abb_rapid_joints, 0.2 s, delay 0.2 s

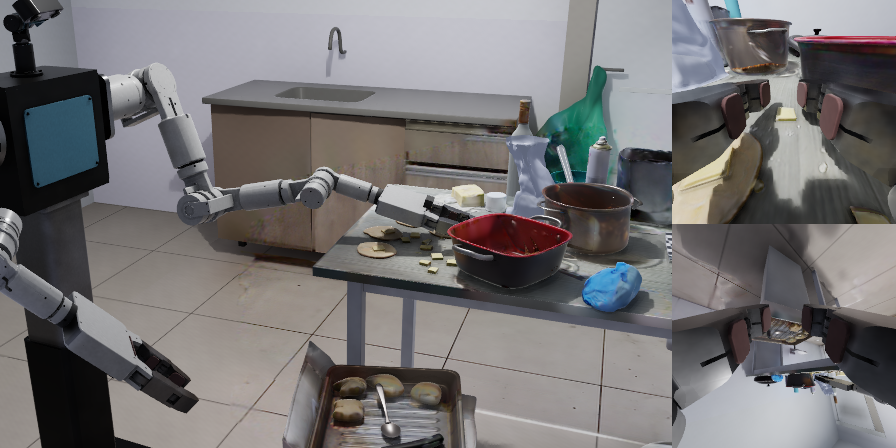R joints 119 -84 80 111 36 -99 -17, 554 -258 -63, 44 51 -74, -70 71 7, 58. L joints -115 -96 84 -79 19 29 -11, 933 576 39, 95 17 -26, 17 -99 -3, 52. Torso joints 342. Base. Head 20 57. Camera 1309 -1275 734, -37 86 -34, 92 40 0
T_ROB_R: MoveAbsJ [118.9,-84.1,79.8,110.7,35.9,-98.9,-17.0], vmax, fine, tool0;
T_ROB_R: g_MoveTo 58.4;
T_ROB_L: MoveAbsJ [-114.6,-96.4,84.5,-79.4,18.9,28.9,-10.7], vmax, fine, tool0;
T_ROB_L: g_MoveTo 52.0;
Set_torso [342.1];
Set_base [0.0,0.0,0.0];
Set_head [20.1,57.2];

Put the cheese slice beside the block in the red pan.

T_ROB_R: g_MoveTo 56.3;
T_ROB_L: g_MoveTo 57.4;
Set_head [20.0,57.1];
